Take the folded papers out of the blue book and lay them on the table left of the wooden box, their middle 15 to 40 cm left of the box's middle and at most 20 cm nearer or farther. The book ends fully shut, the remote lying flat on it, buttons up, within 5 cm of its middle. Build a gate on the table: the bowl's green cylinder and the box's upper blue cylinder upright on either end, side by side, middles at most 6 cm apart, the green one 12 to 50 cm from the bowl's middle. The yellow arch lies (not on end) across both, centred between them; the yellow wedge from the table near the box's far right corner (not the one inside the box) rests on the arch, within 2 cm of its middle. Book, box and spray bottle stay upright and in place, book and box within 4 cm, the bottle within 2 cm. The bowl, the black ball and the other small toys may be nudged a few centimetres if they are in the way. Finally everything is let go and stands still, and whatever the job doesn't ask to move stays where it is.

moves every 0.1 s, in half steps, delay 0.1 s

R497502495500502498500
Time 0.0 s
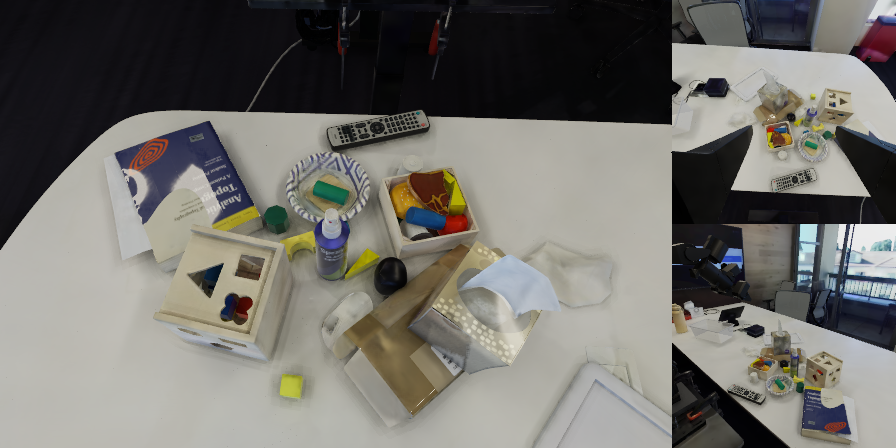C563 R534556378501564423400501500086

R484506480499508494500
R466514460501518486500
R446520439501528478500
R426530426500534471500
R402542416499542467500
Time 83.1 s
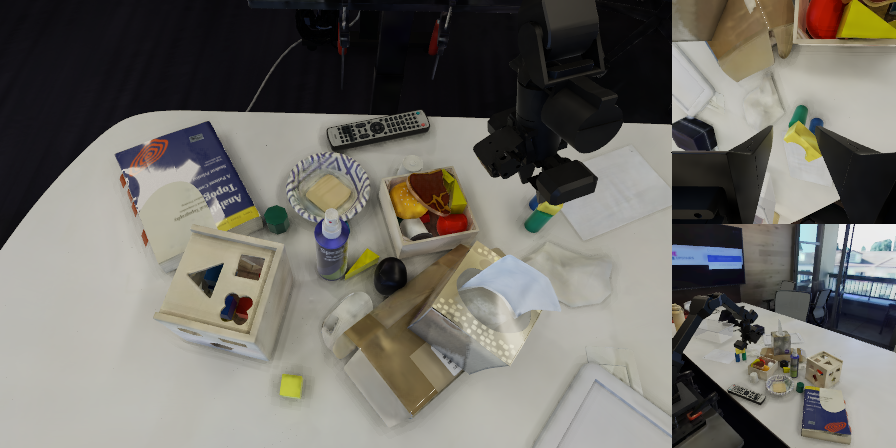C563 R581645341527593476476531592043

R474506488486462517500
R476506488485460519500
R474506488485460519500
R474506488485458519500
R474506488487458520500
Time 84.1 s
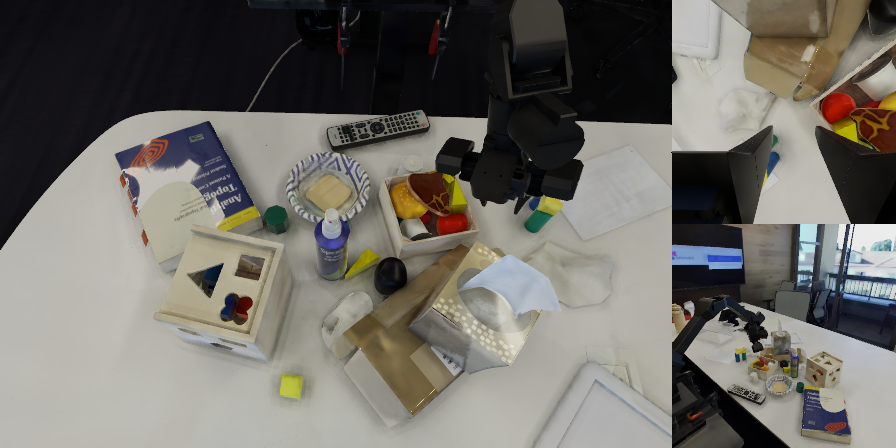C563 R568647336519594472417530546043

R470506487488454524500
R469508491490454524500
R467506491490454524500
R468504489490454524500
R467506491492454525500
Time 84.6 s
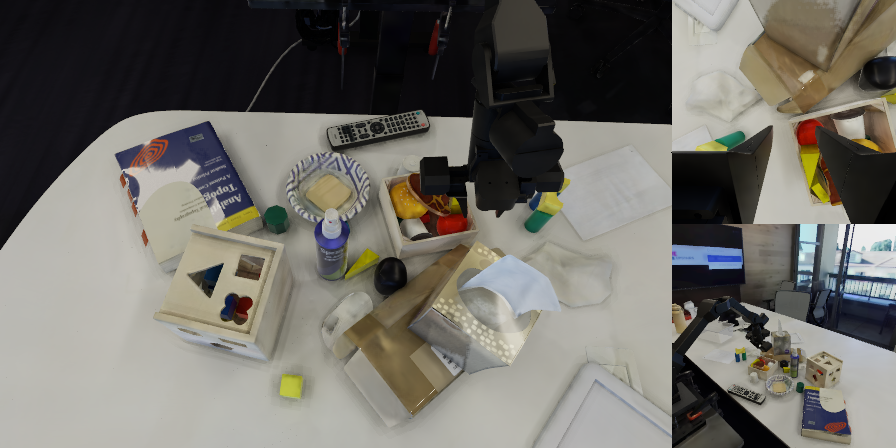C563 R560648333512595470401513502043

R469506491494452525500
R467506491494454525500
R467504491494452525500
R467504493495454523500
R469506493495454523500
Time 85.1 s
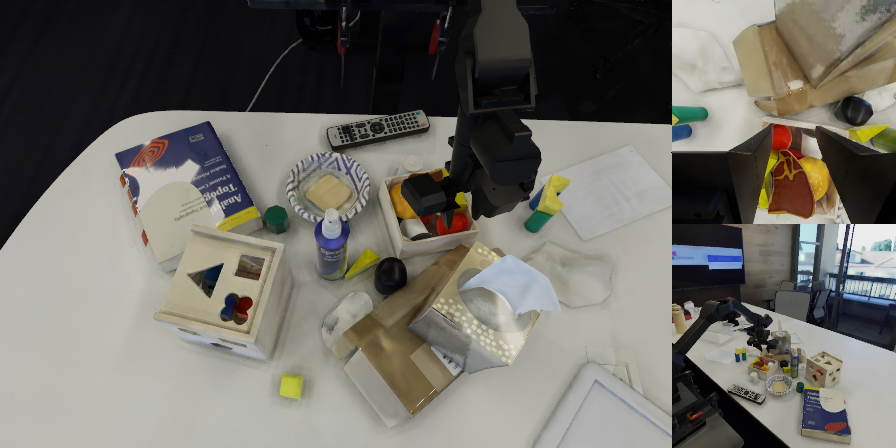C563 R553649330506595469408494462043

R469506493497454524500
R467506493496456526500
R469504493496454526500
R468504495499456524500
R470504495499456524500
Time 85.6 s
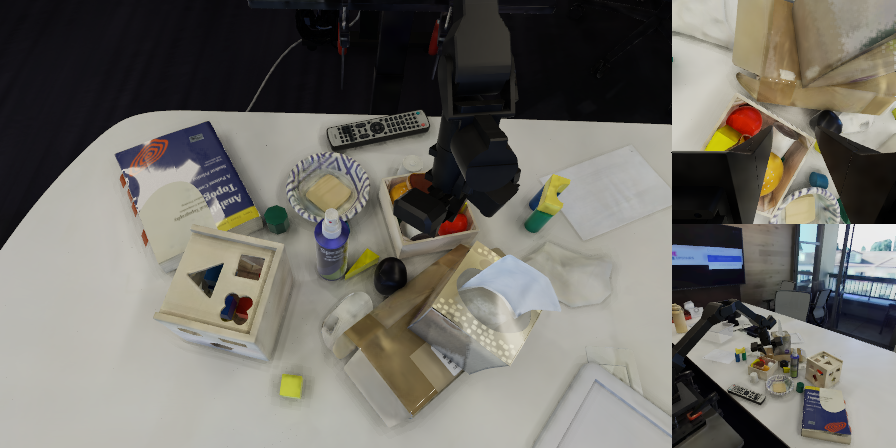C563 R545651329501595467432476430043

R469504493499458524500
R470506495501458523500
R470504495501460523500
R472504496501460523500
R472504496501460523500
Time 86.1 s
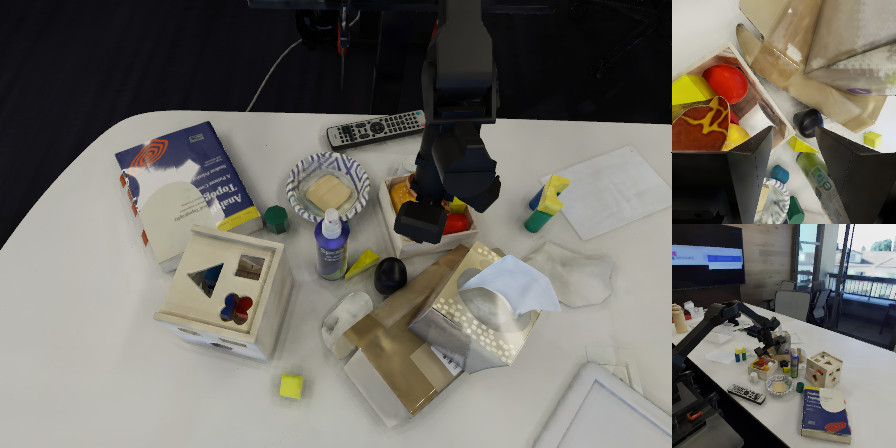C563 R538651327496594467466468412043

R472504496503462521500
R474504498504464519500
R474504496502466519500
R476506499502466519500
R478506499504466519500
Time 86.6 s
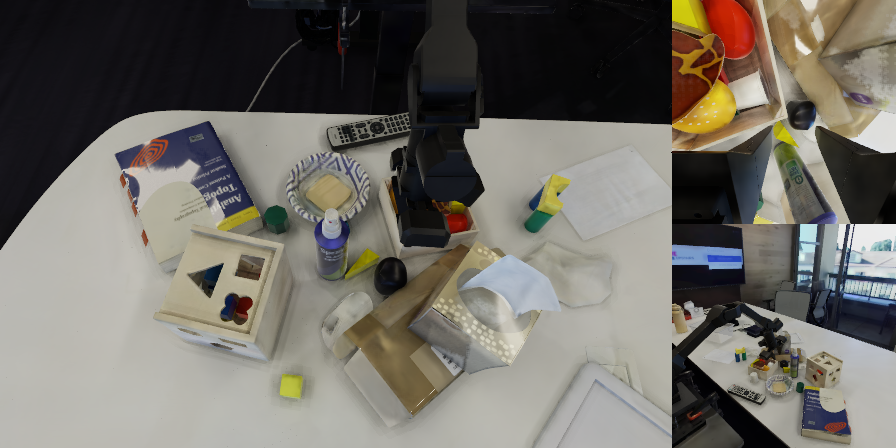C563 R532652326491594467502467406043

R478504499504468517500
R480502498504470517500
R480502500505472515500
R482502500503474515500
R482502500503476515500
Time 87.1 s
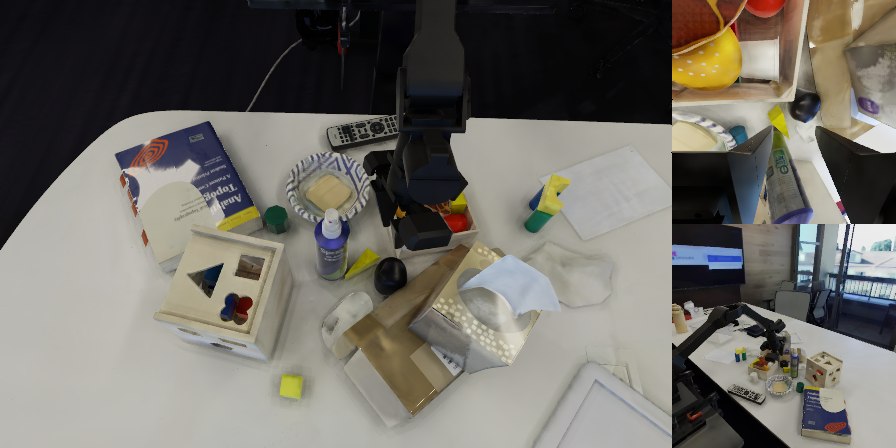C563 R526653326488594467530472409043

R484504500503476513500
R484502498504478511500
R486502499504482511500
R488502499504484511500
R487502501502484509500
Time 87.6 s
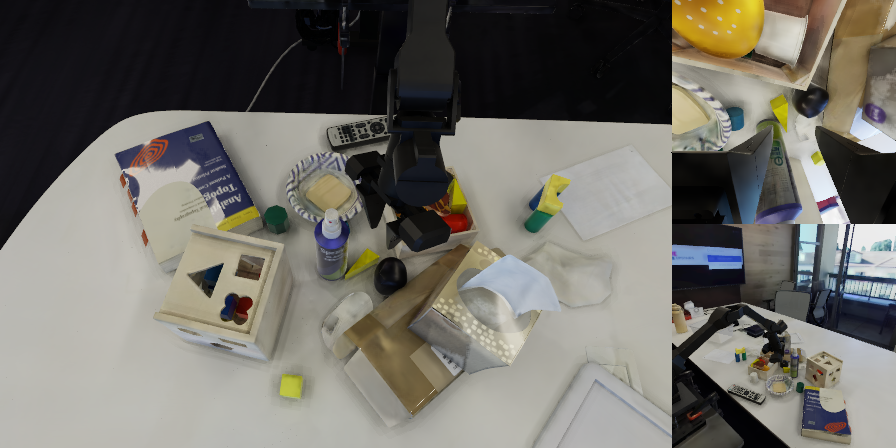C563 R523653326485593467549478415043

R490502500503486507500
R494502501503490505500
R494500501501492504500
R496502501501494504500
hold
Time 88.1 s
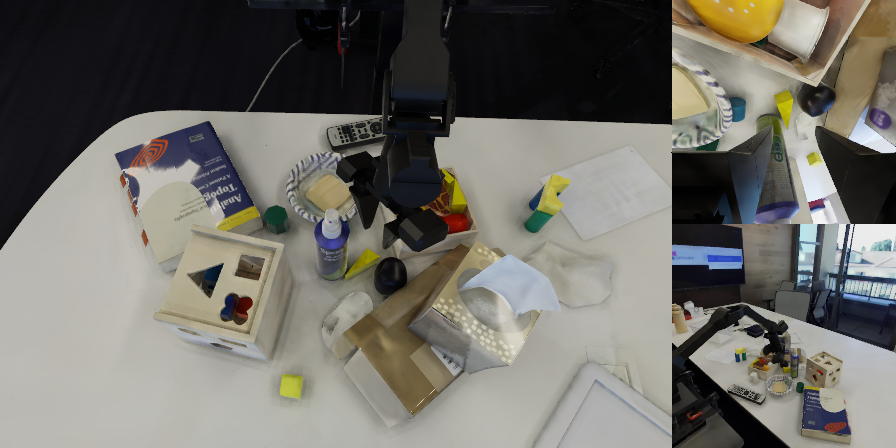C563 R521654326484593468558482420043

hold
hold
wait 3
R495510497502502500489
R491522494502504500489
R491528494503506503500
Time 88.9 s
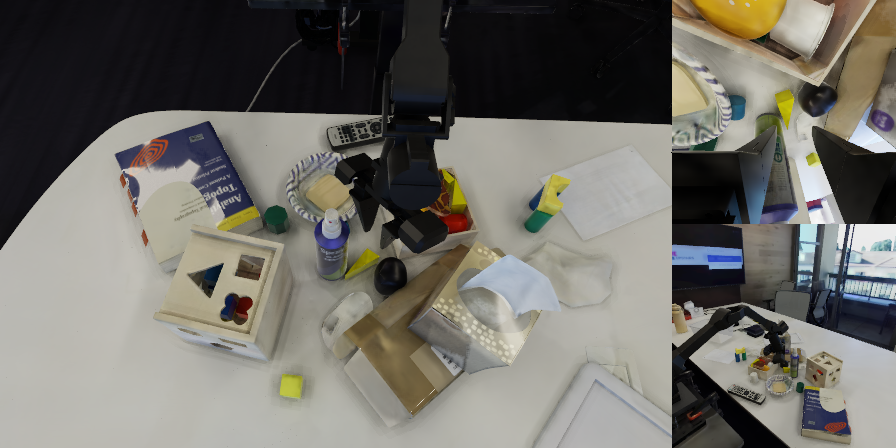C563 R520655326483593468558483420032

R489526495503508503505
R489520493502508500500
R497512495
R497512495
R497514495502502502500
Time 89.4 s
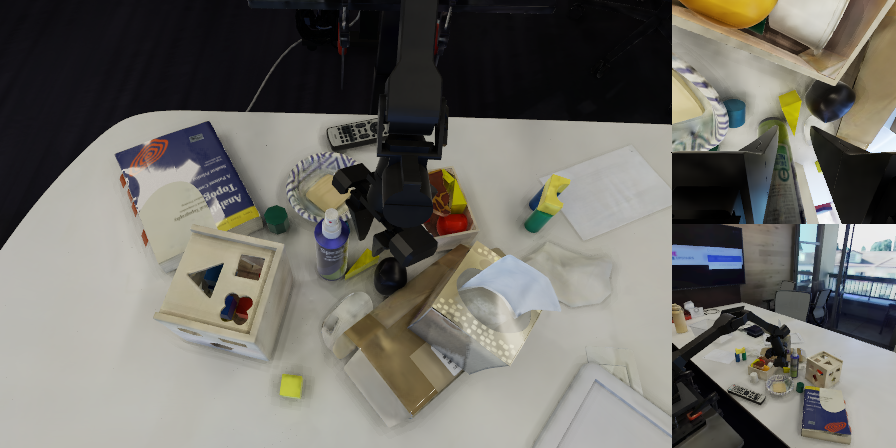C563 R518660325481594471554486417033

R495518495
R495516495
R497514495
R497512495
R497512497500502500500
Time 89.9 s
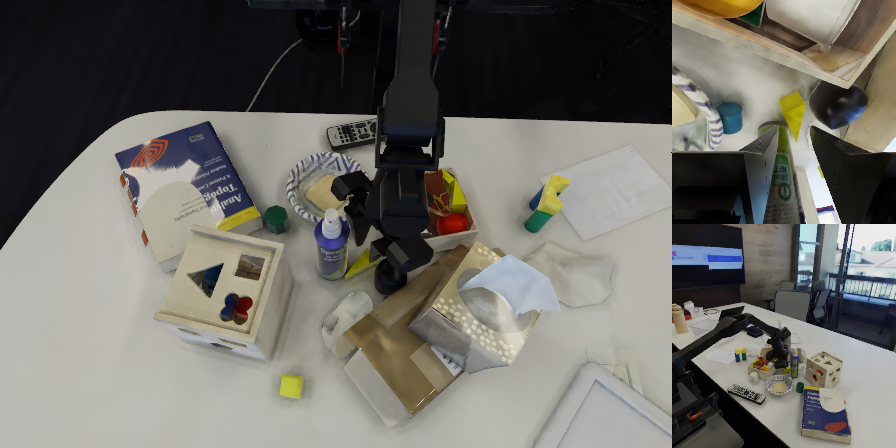C563 R517664324479594472554487417033

R497508497
R499506496
R499508496
R497508497
R496510499
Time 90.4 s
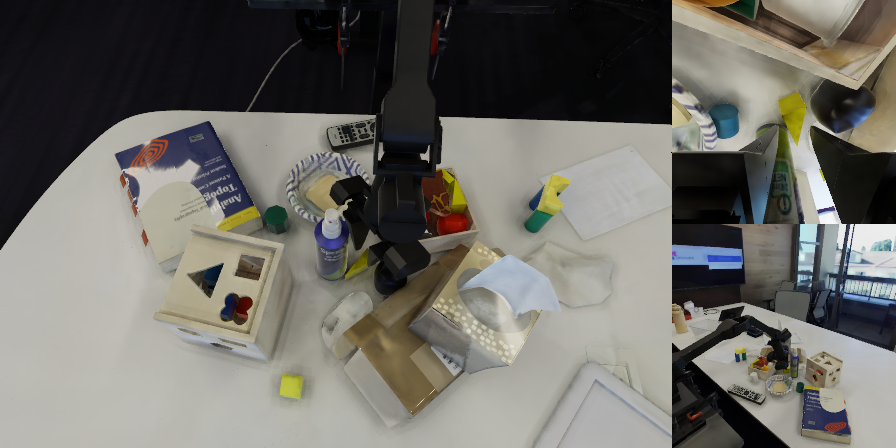C563 R517666323479594472553487416033

R497508497
R499508496
R499508496
R499508496
R497508495
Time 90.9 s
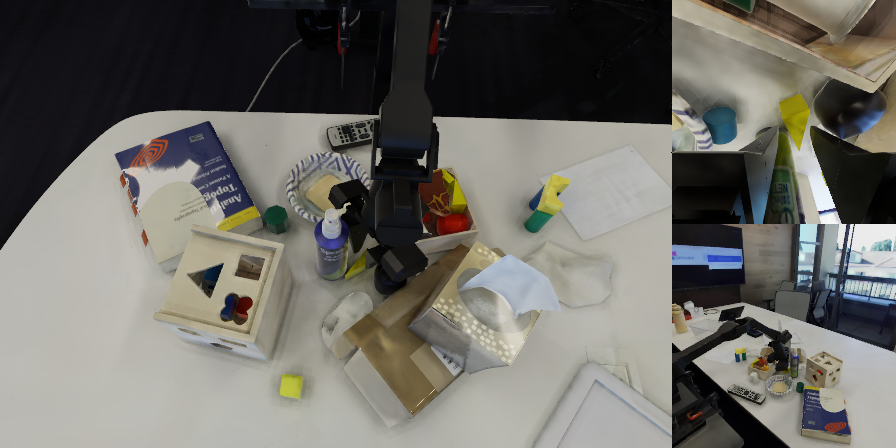C563 R516668323479594472553487416033

R499508496
R498504498
hold
hold
R502502500500500500467
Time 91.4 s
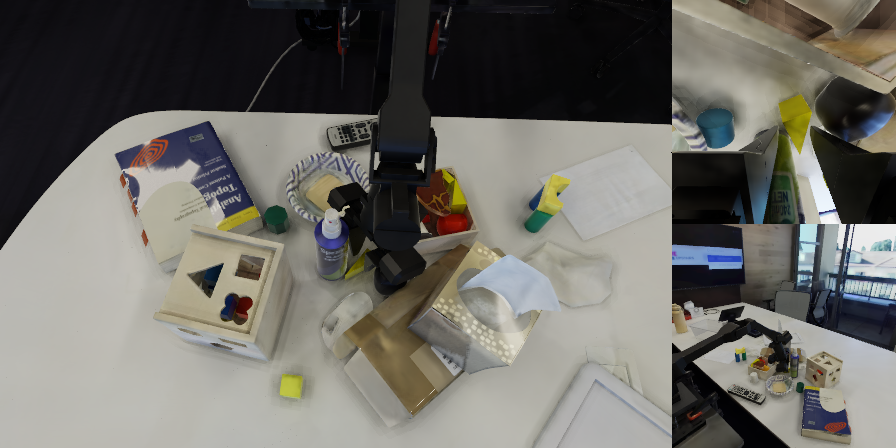C563 R516670322479594472553487416033

R502502500500500500467
R498500500500500500482
R500502500500500498485
R500500500500500500485
R500500500500500500485
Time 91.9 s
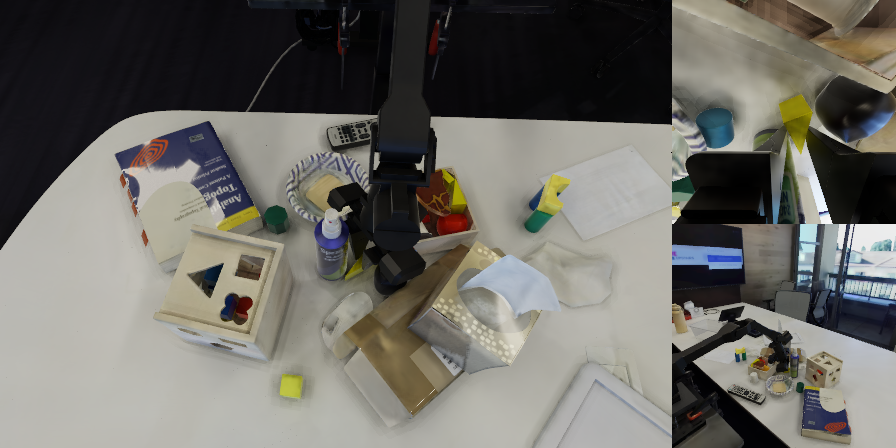C563 R516670322479594472553487416016

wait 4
R500486500
R500476500
R500470500
R500468500
R500474500
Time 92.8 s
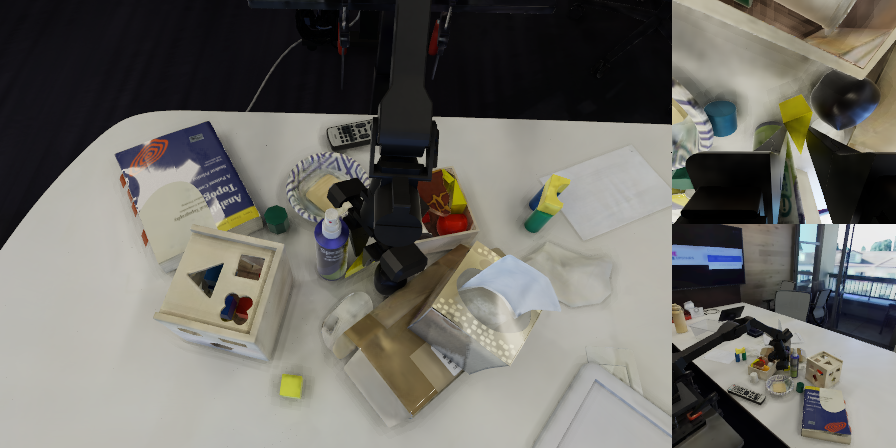C563 R516666322479594472553487416016

R502476502
R501474504
R503470505
R503470505
R503470505
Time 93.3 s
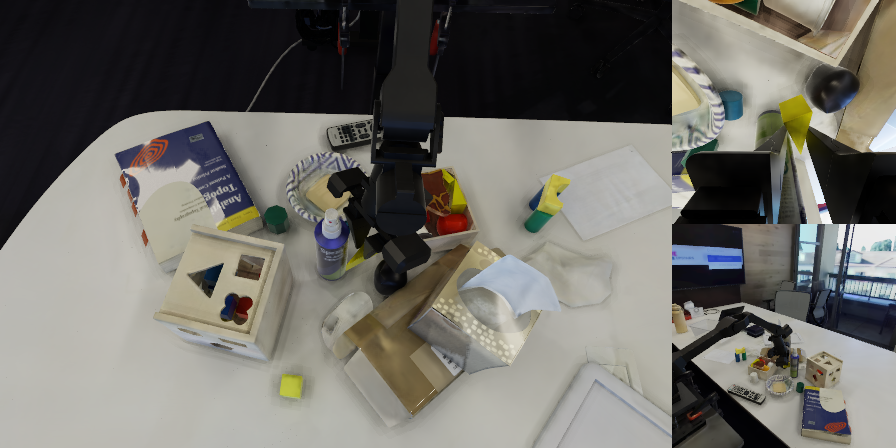C563 R516659323479594472553487416016

R503470505
R503472503
R503474505
R507474506
R506472508
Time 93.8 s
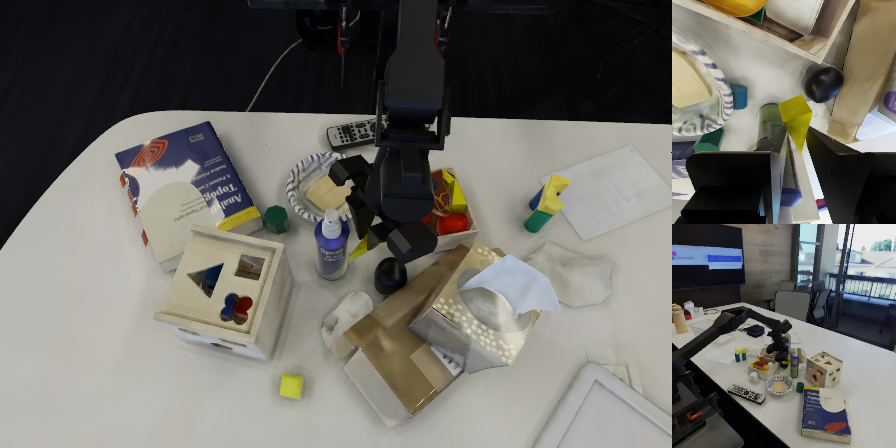C563 R517652324479594472553487416016

R506470508
R504472509
R505472507
R505478507
R505476507
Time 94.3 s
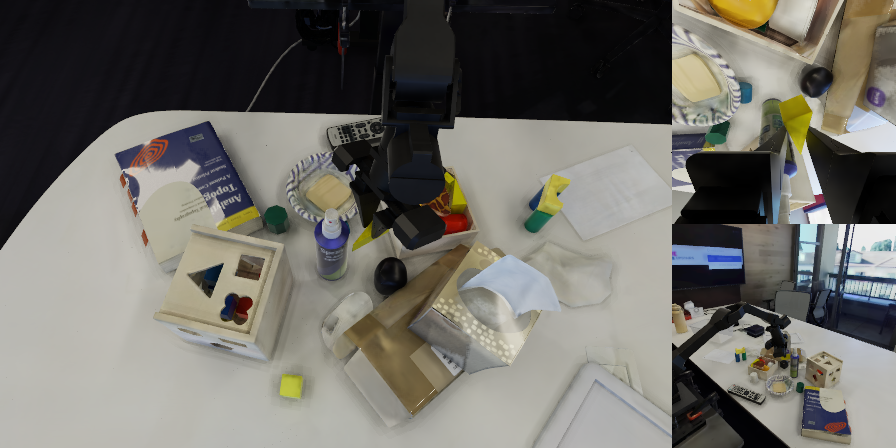C563 R518645325479594472553487416016

R505474507
R505472507
R503476505
R502488502
hold
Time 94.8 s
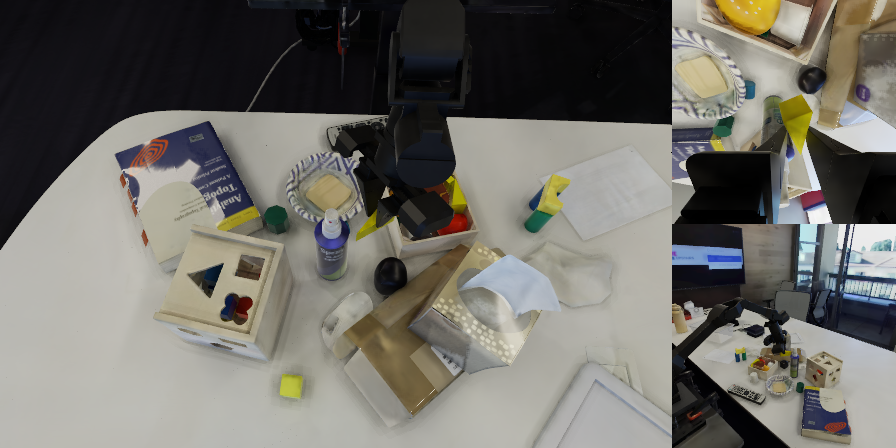C563 R519639327479594472553487416016

hold
hold
R518500500500498500490
R569504501500490500490
R634504506500482500490
R691506518500474500490
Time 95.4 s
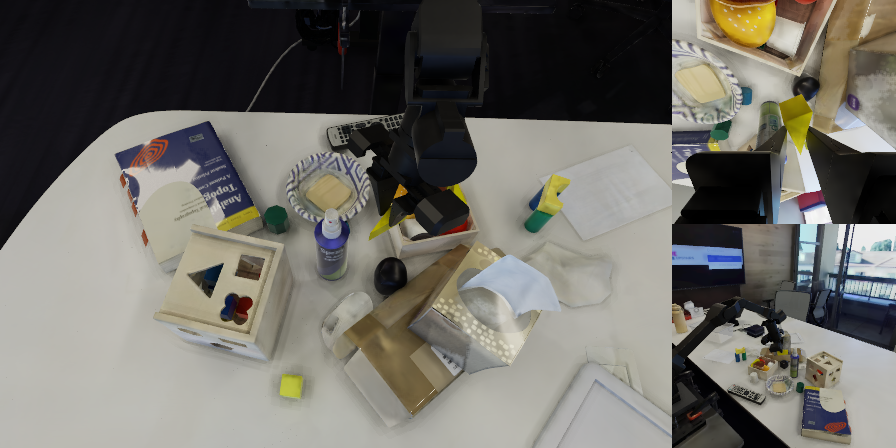C563 R527639327480594472556487418016

R721508539500468498490
R728510562500466498490
R716510577502468500490
R686508583500472500490
R641504573500476500490
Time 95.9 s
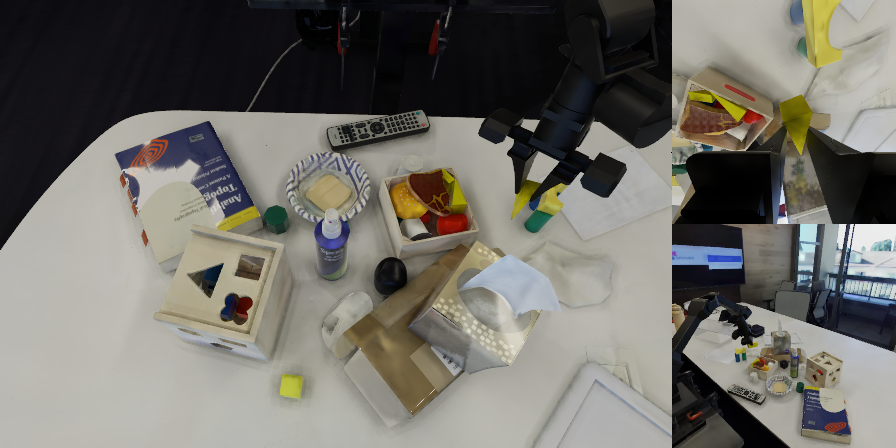C563 R580641340489594468576487437016

R583504551500486500490
R532500520
hold
R497500497
hold
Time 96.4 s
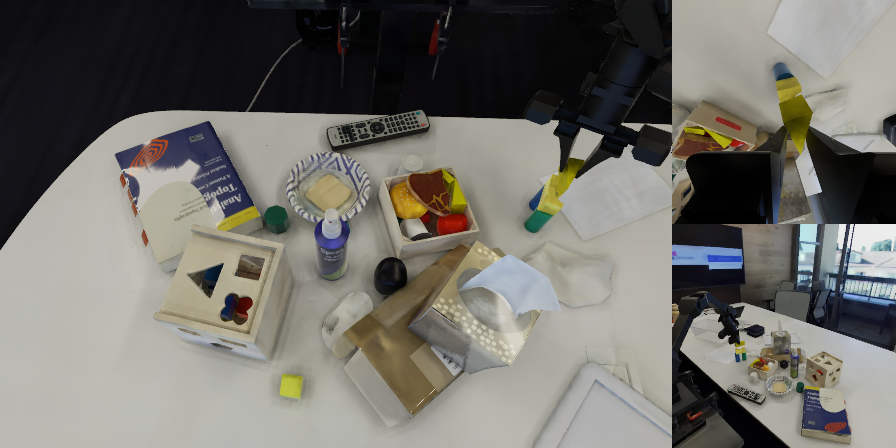C563 R595641348492594466581487443016

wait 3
R500504500
R500510500
R500512500
R500512502
R500510502
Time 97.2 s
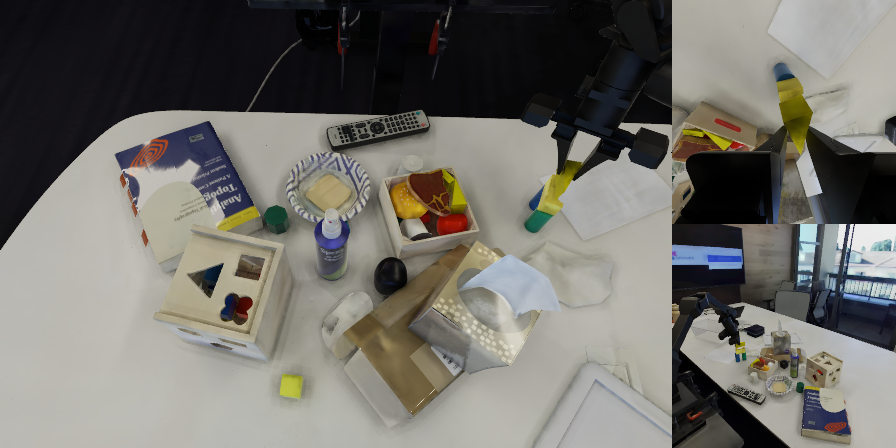C563 R595643348492594466581487443016

R500510500
R500508500
R500506500
R500508500
R500510500
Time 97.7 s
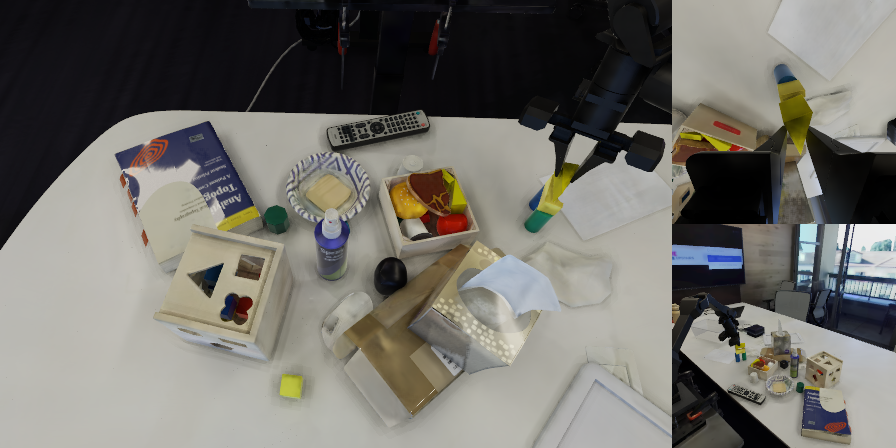C563 R595645348492594466581487443016

R500510500
R500510500
R500510500
R500508500
hold
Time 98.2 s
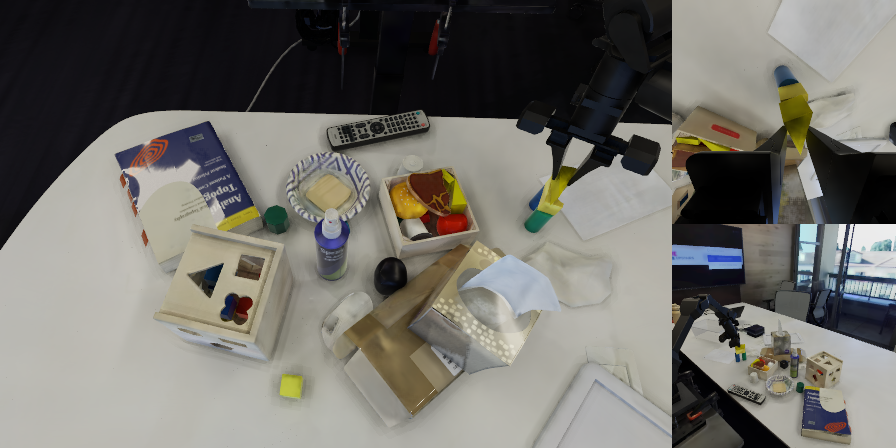C563 R595647348492594466581487443016

hold
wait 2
R500502500500500500521
R500502500502500500521
R500502500502500500520
R502496498
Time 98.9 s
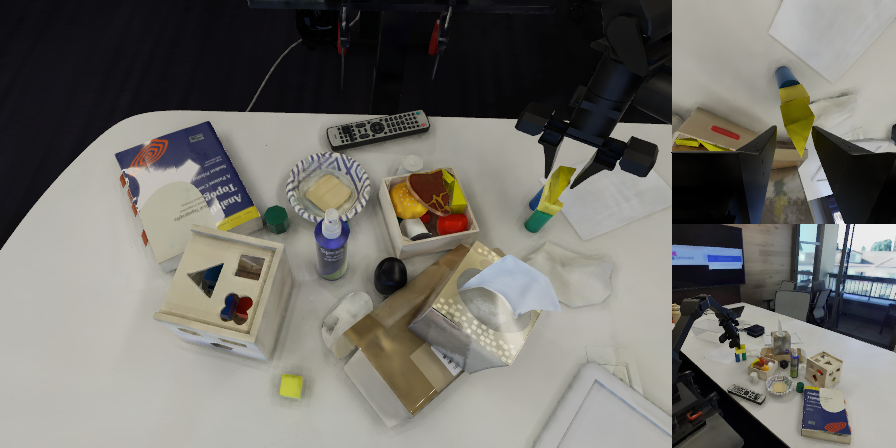C563 R595648348491594467581488443037

R502496498
hold
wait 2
R502488502
R499476504
R501468506
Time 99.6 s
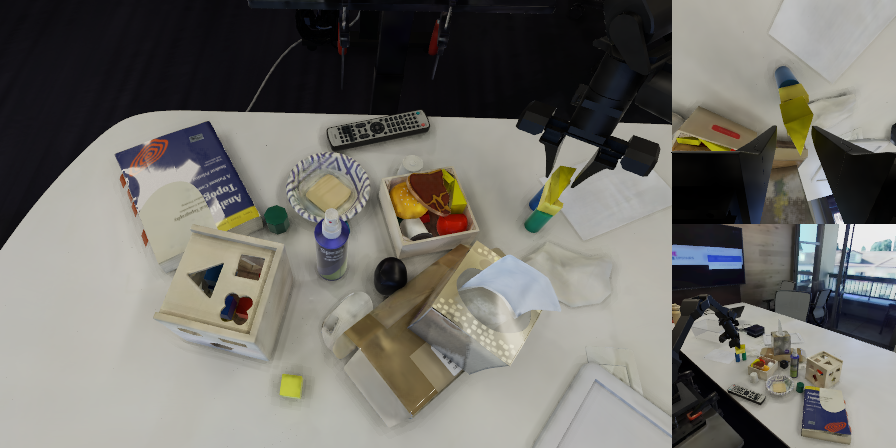C563 R595647348491594467581488443036

R501470506
R502472509
R501478504
R501476504
R501472504
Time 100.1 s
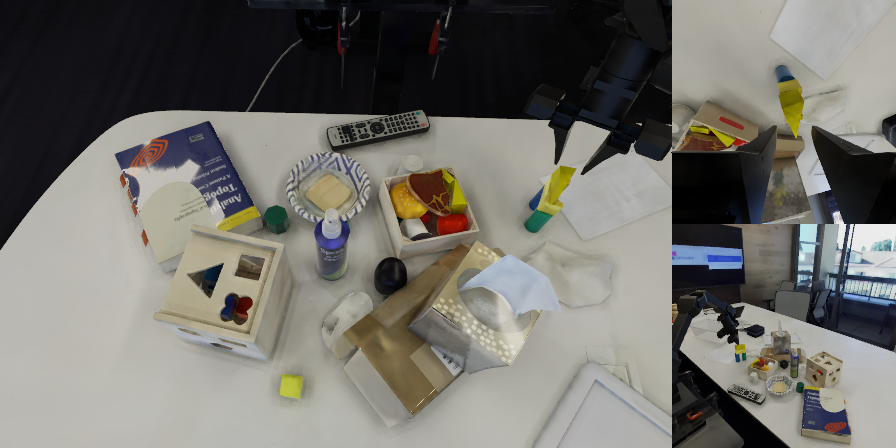C563 R595639349492594467581487443036

R501468506
R501470506
R501478504
R500488502500500500536
R500496500500500500536
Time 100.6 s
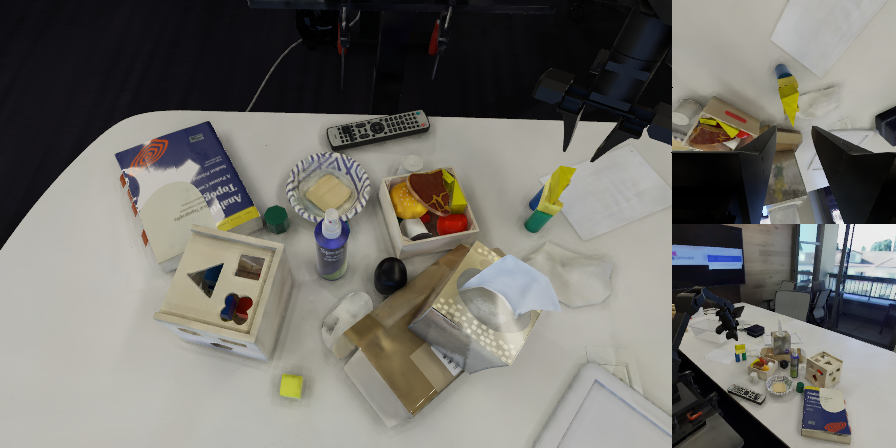C563 R596633350492594467581487443042

R500500500500500500523
hold
hold
hold
hold
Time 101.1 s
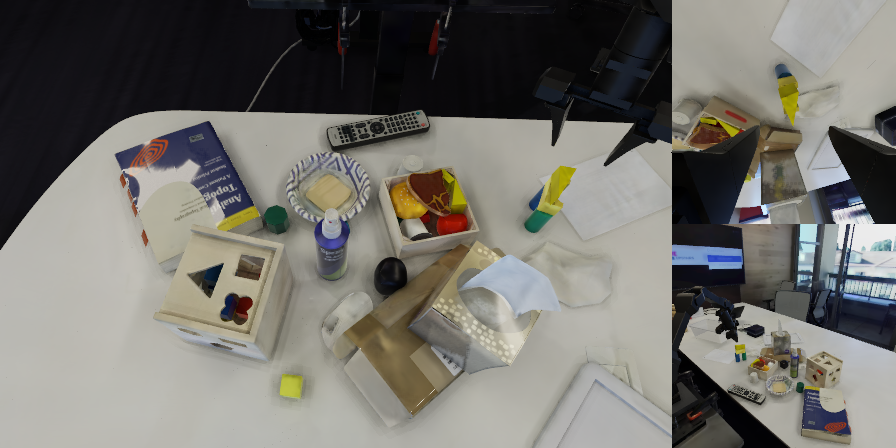C563 R596633350492594467581487443071

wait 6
R488504499
R455514498506506499500
R412528499513514497500
R374540504520520494500
R346550519527526490500
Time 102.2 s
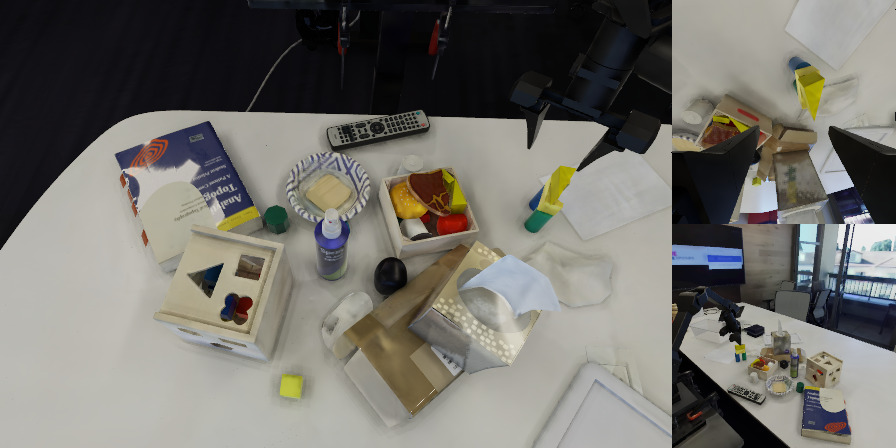C563 R584636351491596473577490437071

R330554536530530486500
R325554557529534482500
R332552581528536478500
R347544597526538475500
R368538606523538472500
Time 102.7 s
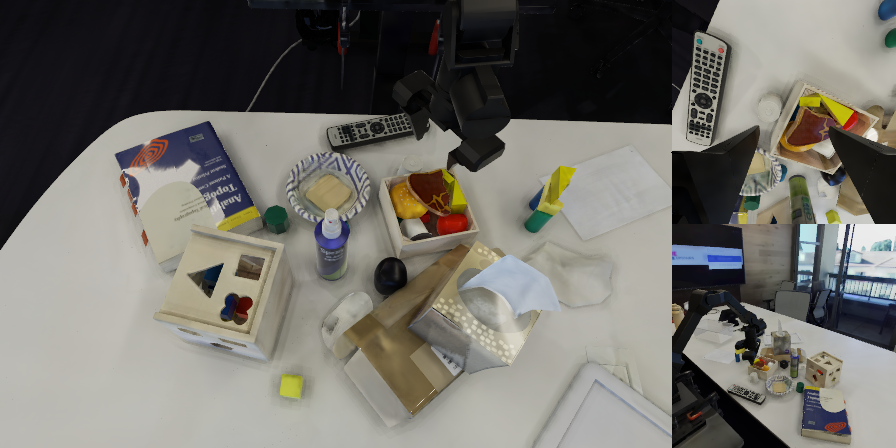C563 R542648364501600498555498416071

R394530607519536471500
R422522601514534474500
R446516586509530477500
R465510564506522483500
R481504539503512488500
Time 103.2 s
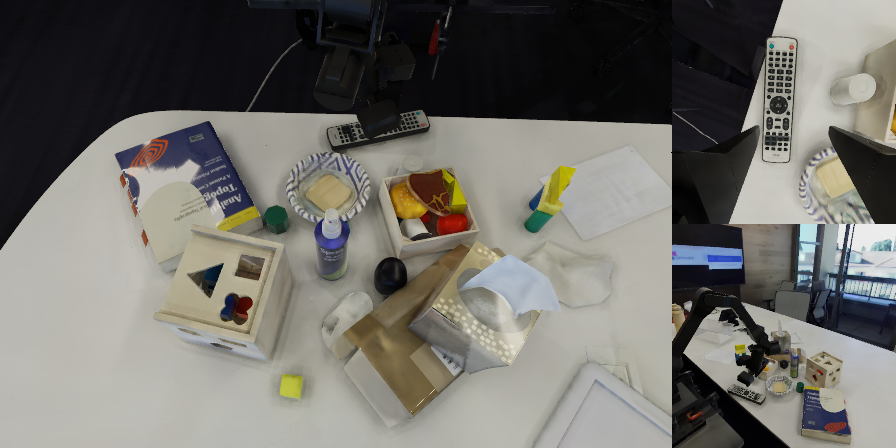C563 R521654388524597508527501404071

R495502515501504496500
hold
hold
hold
hold
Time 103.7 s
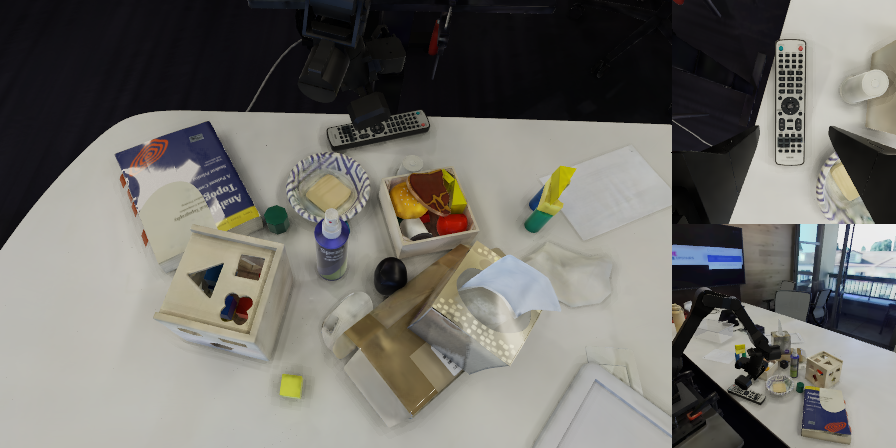C563 R520654392528596507524501403071

hold
R502512500
R502522500
R504530501
R505530503
R506528501
R503518503
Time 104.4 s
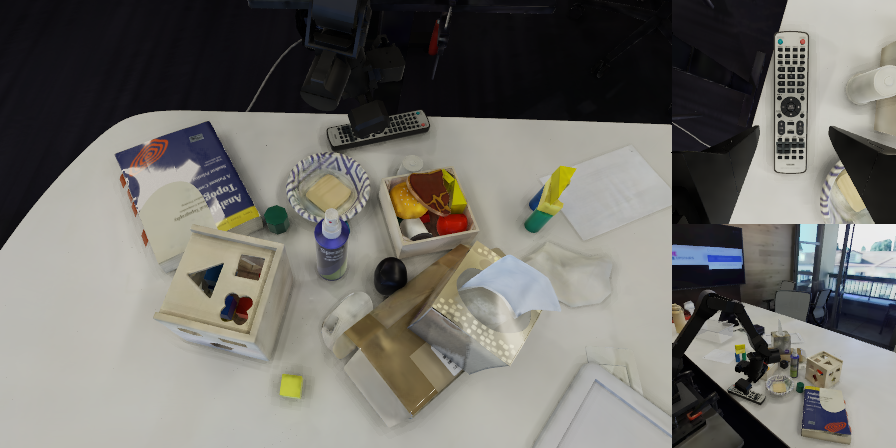C563 R520660392527596507524500403071

R502516500
R503518503
R506522501
R506520501
R504516501
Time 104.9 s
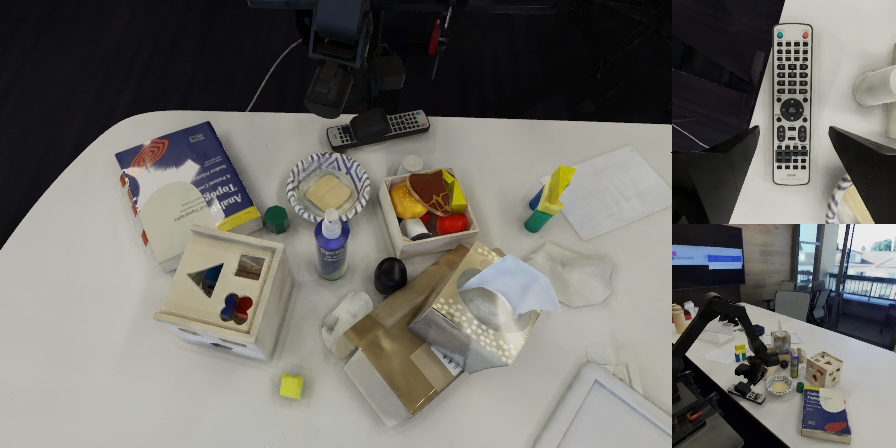C563 R521664392527596507524500403071

R504514501
R502514500
R502512502
R502510500
R504508501
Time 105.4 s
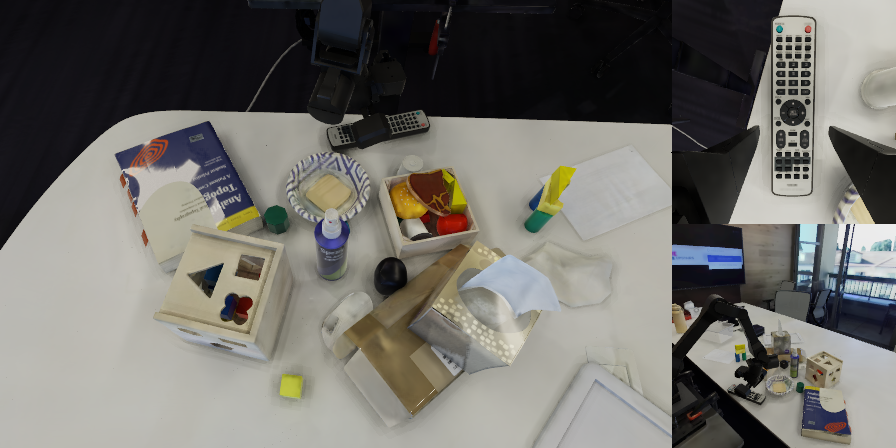C563 R522667392527596507524500403071

R503510503
R504510501
R503510503
R503510503
R503510503
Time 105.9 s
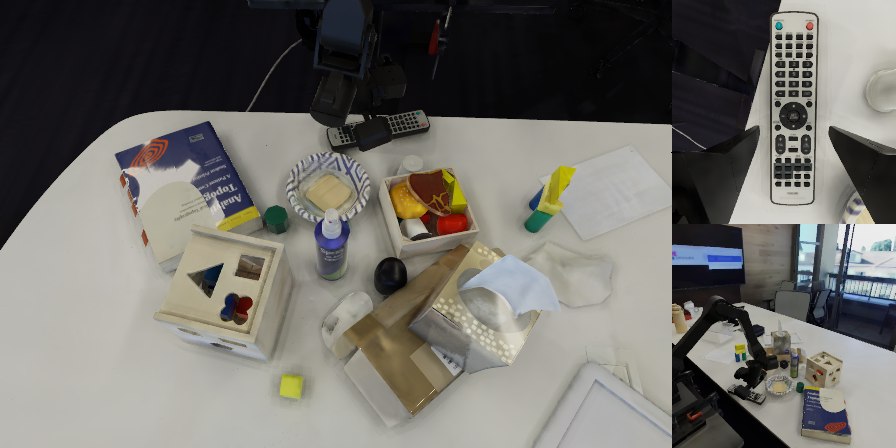C563 R522669392527596507524500403071

R502510500
R504510501
R504510501
R502508500
R502504502500500498460
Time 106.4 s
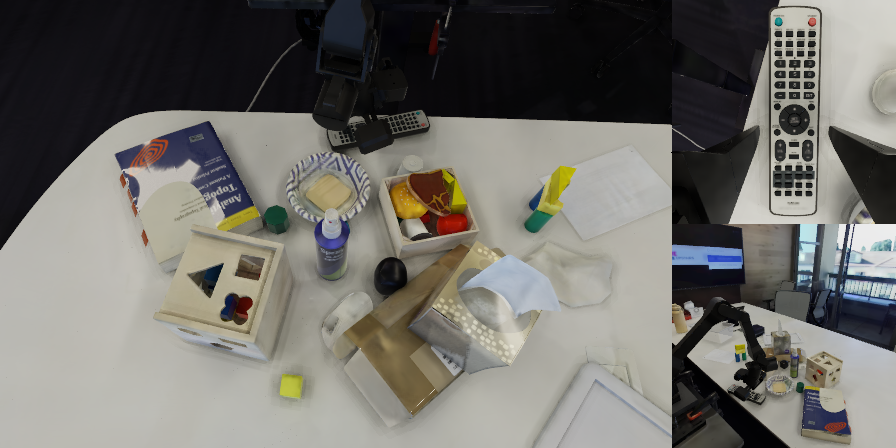C563 R523672393527596507524500403071

R502502500500500498460
R500502500500500500460
R500502500500500500460
R500500500500500500460
R500500500500500500460
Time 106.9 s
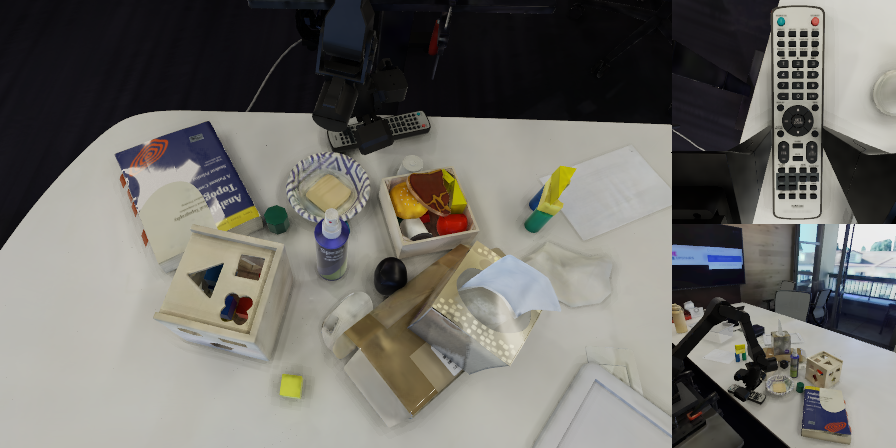C563 R523672393528596507524500403044

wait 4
R500488500
R500476500
R500470502
R500472502
R500472500
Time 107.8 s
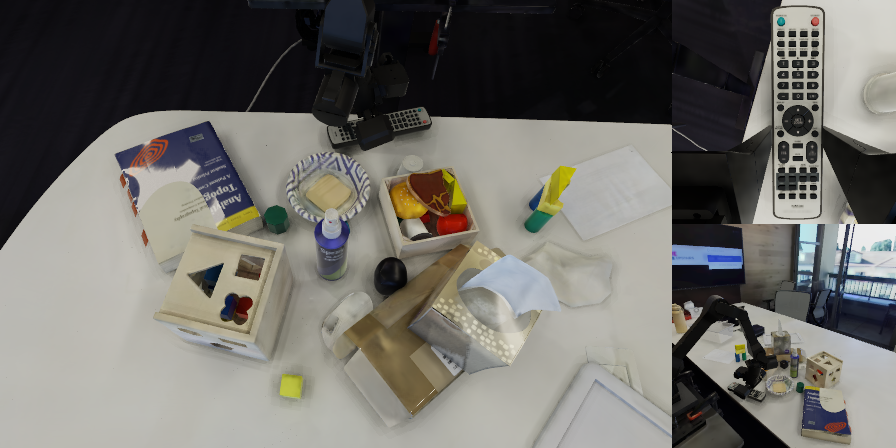C563 R523668392528596507524500403044

R500470500
R500468500
R502468500
R502468500
R502468502
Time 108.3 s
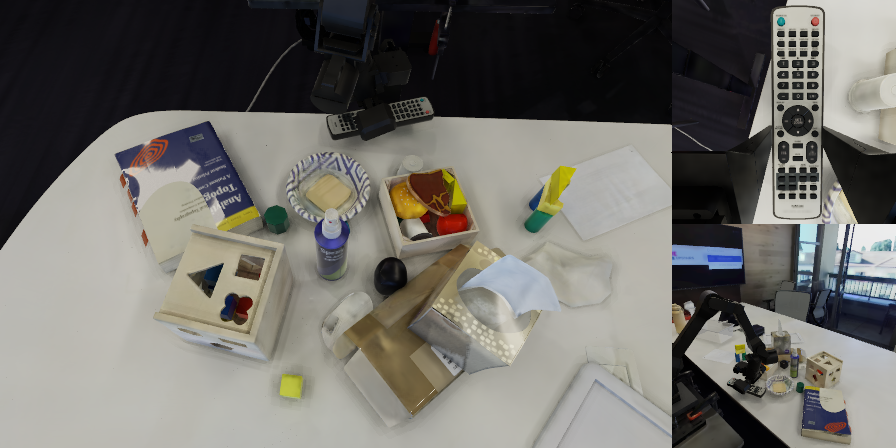C563 R523661392528596507524500403044

R500482502
R502482500
R502474500
R500468500
R500468500
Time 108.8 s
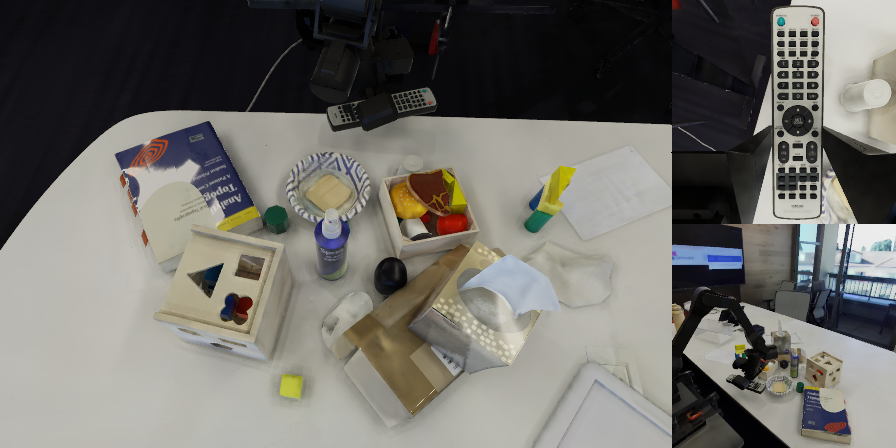C563 R523655392528596507524500403044

R500468500
R500470500
R500470498
R502470498
R500470500
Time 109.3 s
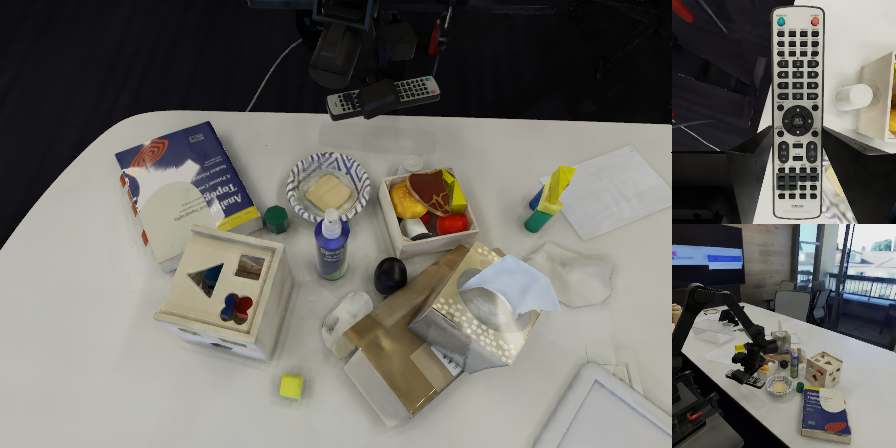C563 R523648392528596507524500403044

R500482500
R500492500
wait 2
R498498498
R494500490500508500490
R482502480500516502490
